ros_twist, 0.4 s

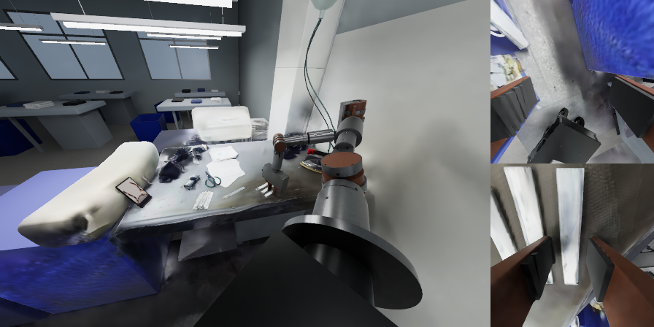R 410 -562 19, 1 0 -100, -99 16 -1, 31. L 575 451 -23, 27 0 -96, 61 -78 17, 72. Base. Head -46 34. Camera 127 -52 593, 58 -58 -57, -71 -71 1

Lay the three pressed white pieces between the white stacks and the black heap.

right_twist: {linear: {x: 0.000, y: 0.000, z: -0.002}, angular: {x: 0.00, y: 0.00, z: 0.00}}
right_gripper: {position: 0.012}
left_twist: {linear: {x: 0.000, y: 0.000, z: 0.000}, angular: {x: 0.00, y: 0.00, z: 0.00}}
left_gripper: {position: 0.072}
cmd_vel: {linear: {x: 0.000, y: 0.000}, angular: {z: 0.000}}
head: {pan: 0.00, tilt: 0.00}
